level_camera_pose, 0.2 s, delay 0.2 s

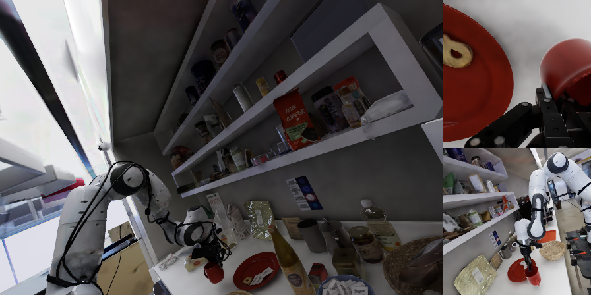R -225 449 992, -5 97 25, -93 -14 35, 7. Camera 557, 5 -10 99, 90 43 0
R444612498495597525407486535007

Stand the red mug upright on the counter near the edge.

R429609497495596528404488525000
